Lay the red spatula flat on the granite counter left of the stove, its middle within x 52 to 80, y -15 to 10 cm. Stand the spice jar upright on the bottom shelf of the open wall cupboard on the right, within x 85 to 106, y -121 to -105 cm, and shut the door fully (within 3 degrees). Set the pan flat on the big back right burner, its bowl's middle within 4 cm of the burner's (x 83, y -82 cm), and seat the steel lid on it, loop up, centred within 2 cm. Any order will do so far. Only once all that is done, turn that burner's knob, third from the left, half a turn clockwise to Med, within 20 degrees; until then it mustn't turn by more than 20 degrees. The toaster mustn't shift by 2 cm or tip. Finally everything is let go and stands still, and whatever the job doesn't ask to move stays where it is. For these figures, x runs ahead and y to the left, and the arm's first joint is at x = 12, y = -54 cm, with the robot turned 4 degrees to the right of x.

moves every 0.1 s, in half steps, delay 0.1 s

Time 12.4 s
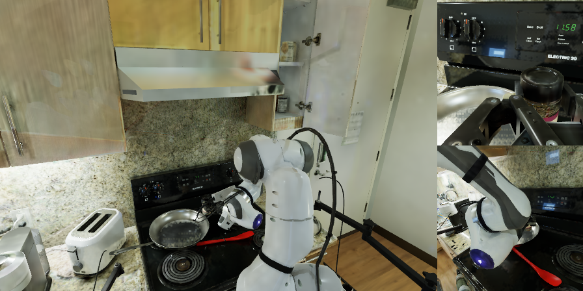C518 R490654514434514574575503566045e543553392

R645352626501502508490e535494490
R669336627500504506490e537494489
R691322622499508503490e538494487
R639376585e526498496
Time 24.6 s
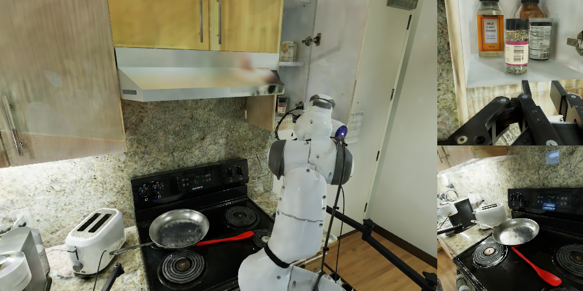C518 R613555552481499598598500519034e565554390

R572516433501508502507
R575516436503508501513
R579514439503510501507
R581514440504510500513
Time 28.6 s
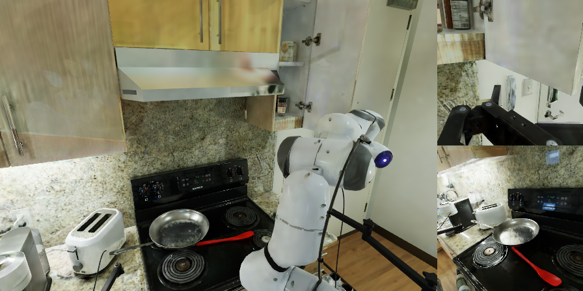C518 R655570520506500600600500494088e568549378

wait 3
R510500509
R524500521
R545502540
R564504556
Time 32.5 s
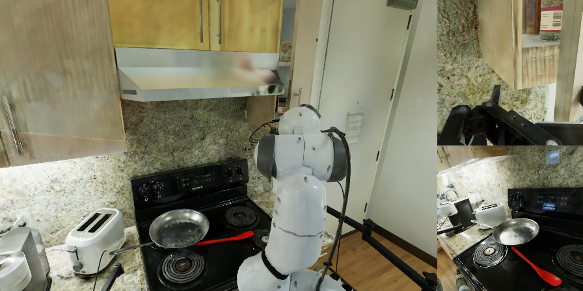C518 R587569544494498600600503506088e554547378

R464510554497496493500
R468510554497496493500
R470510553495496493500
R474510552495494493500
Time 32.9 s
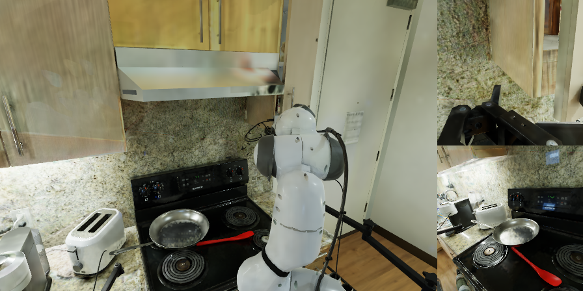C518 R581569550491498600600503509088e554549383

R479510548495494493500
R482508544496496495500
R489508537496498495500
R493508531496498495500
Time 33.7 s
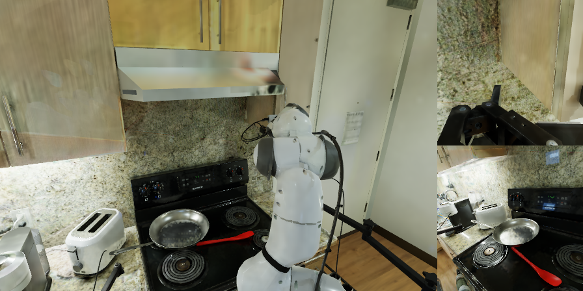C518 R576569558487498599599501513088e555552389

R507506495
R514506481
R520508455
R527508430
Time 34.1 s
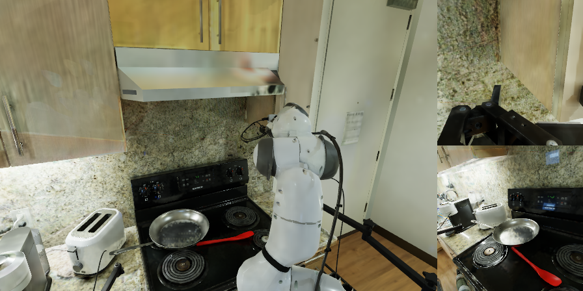C518 R577569558487498599599501513088e555552389

R524508406
R515504390
R505502407
R495504409
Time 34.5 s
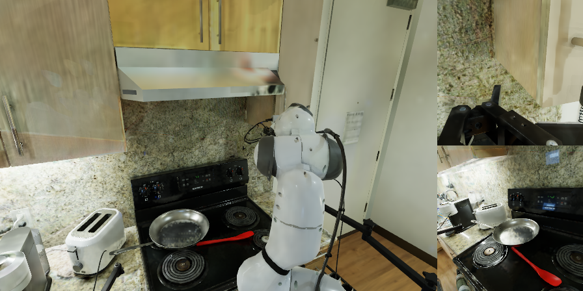C518 R581569551489500599599501511088e555549384

R490508413
R488510418
R491510432
R494508438
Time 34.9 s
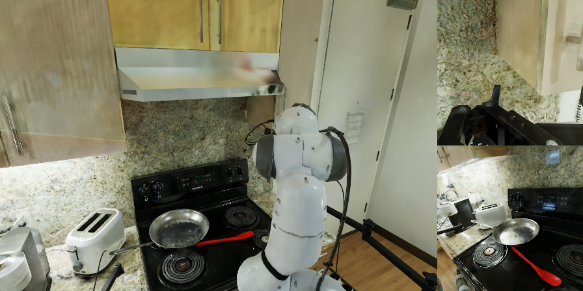C518 R580569541488501599599500512088e552546375

R494506444
R496506448
R496504450
R497504451
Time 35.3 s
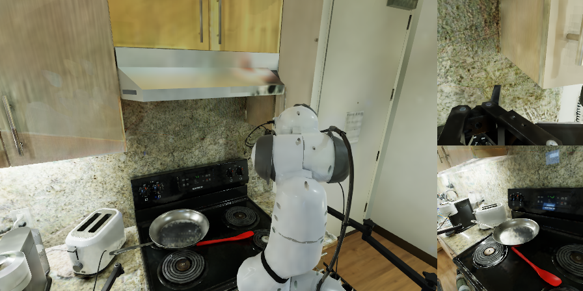C518 R579569537488501599599500512088e551545371

R498504453
R499504455
R498504460
R501504465
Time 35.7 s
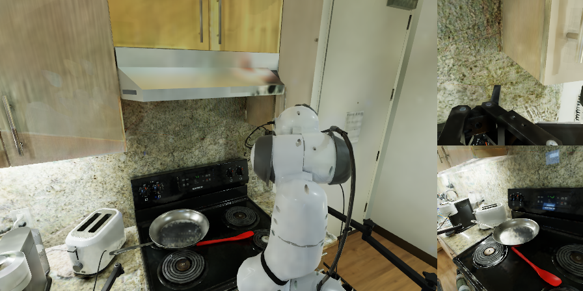C518 R579569534488501599599500512088e550544368

R500504470
R503504475
R502502478
R502502480
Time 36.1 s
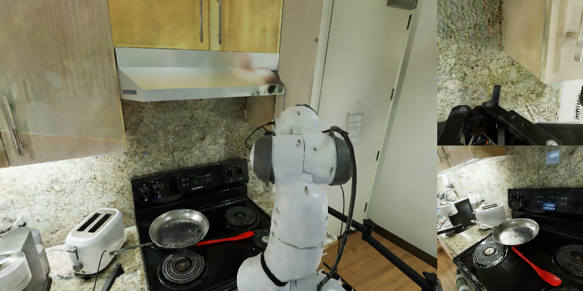C518 R578570533488501599599500512088e550544366

R502502480
R502502480
R502500484
R500500489
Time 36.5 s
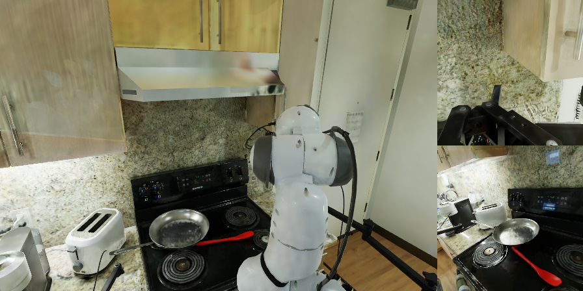C518 R579570531487501599599500513088e549543365

hold
hold
R500502504
R500502506
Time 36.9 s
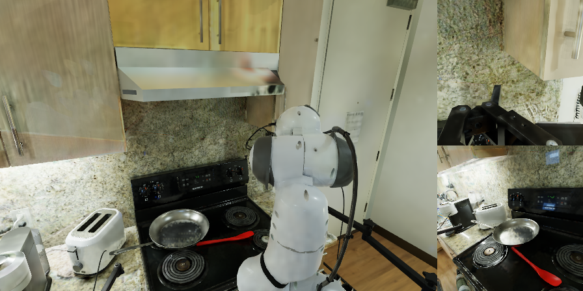C518 R579570530487501599599500513088e549543364

R500500506
R500500506
R500500506
R500500506
R500500506
R500500506
R499504507e502500506
R492510508499496498500e503502507
R481520512496492495500e503502512
R467534514492488490500e504502516
R452550515487482484500e505504517
R436564518483478481500e505504522
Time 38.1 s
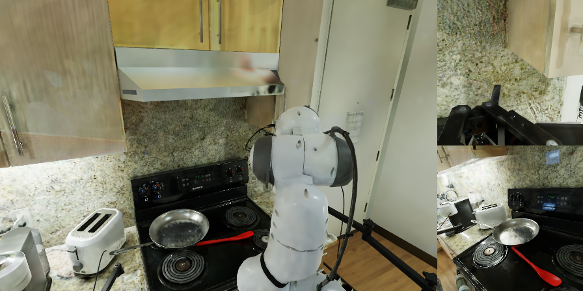C518 R576572531484502599599498516088e549543365

R424578516480472478500e505504524
R417590515477468475500e504506526
R409604510473466472500e503506529
R402614504473462470500e502506532
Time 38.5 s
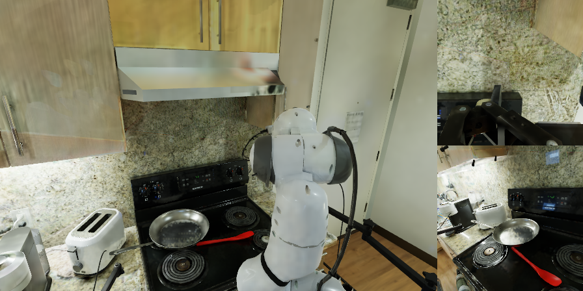C518 R564585534470516594594489531088e550544369

R394624496469460467500e500508532
R390634489468458465500e498508533
R386642480467456462500e496510536
R385648472466454460500e492510538
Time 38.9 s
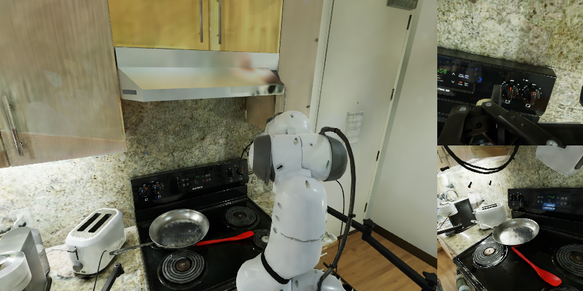C518 R550601533458533584585482550088e550545373

R387652462465452458500e489512537
R394654453465450456500e486512538
R403654443464450454500e481514538
R412654434465452452500e478514537
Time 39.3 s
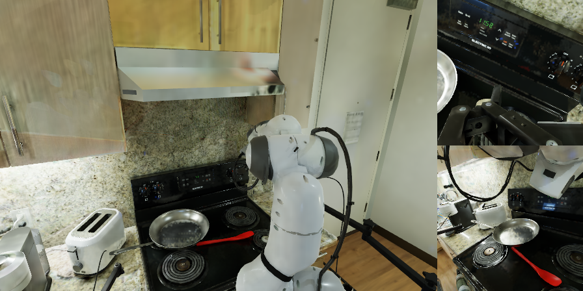C518 R532624528448556564565477572088e548547379

R423652428466452449500e476514536
R432646424468452448500e475514534
R444640421468452448500e474516532
R456632421470454449500e472516531
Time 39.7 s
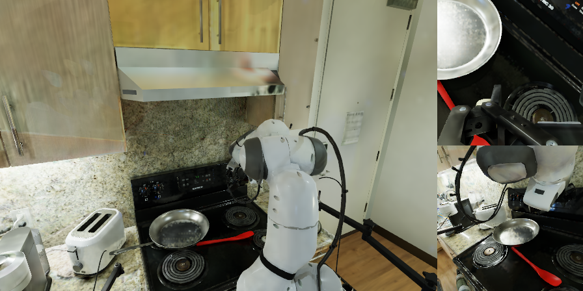C518 R518650516453581536536480591088e544550386

R470622422473456451500e471516529
R479612424478458451500e469516526
R488600429480458452500e471514523
R495590435483460453500e472514520
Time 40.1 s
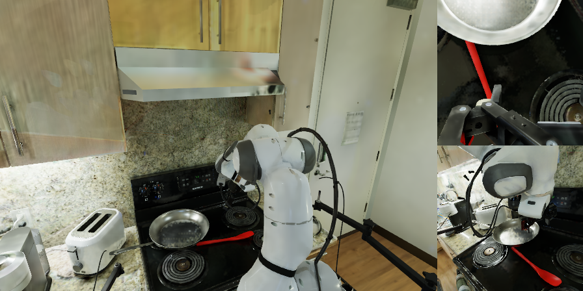C518 R513666506466592517514487598088e541552390

R502578441484462457500e473512518
R505566448488466460500e473512513
R508554458491470463500e474510511
R510542466493472466500e477508507
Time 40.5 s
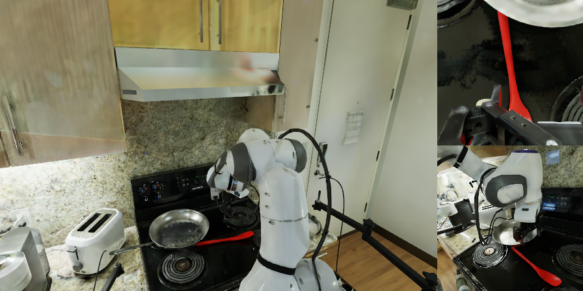C518 R512679497484599504494495600088e537554393

R510532472495476472500e480506504
R509522479495482478500e484504502
R510512487498486484500e489502500
R508502492500490489500e494500496
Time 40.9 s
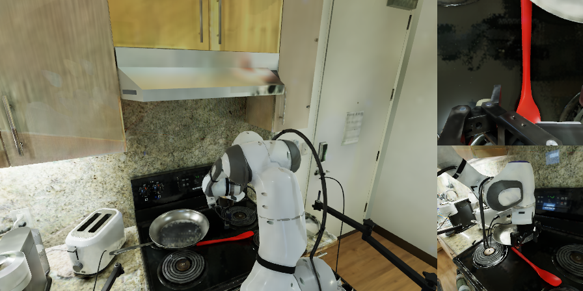C518 R513685492496600500484500599088e534556395

R506496498501494493500
R504494498502494495500
R504492498502494495500
R502492499502494495500
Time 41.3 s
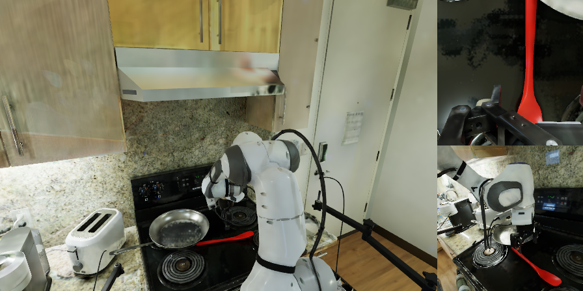C518 R514686492498600499482500598088e533556395

R499492498
R499494498
R499494498
R502494499
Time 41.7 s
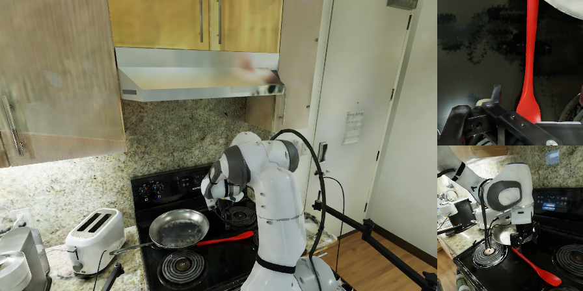C518 R513686492500600500480500598088e533556395

R502494499
R502494499
R501496497
R500500496
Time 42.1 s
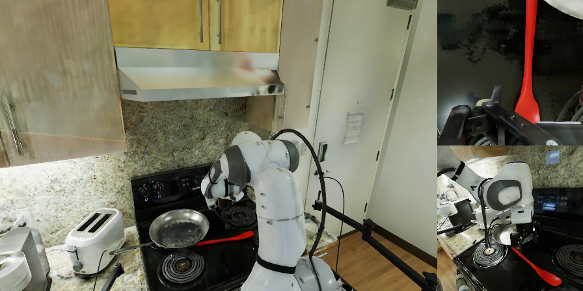C518 R514685492500600500480500598088e533556395

R500500496
hold
hold
hold
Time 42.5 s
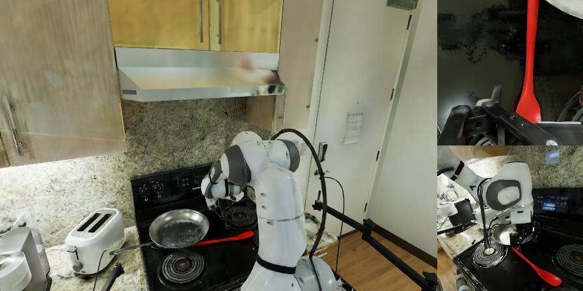C518 R514685492500600500480500598088e533555394

hold
R496512502500500496488
R496522500501500491488
R491542499502500484471
R486560503504500479479
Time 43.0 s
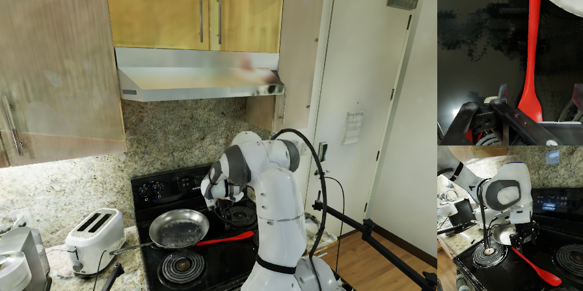C518 R514686491503600500480501598076e533556394

R486578508506500478465
R488588513508500477474
R492574518507500484483
R500568522505500491489
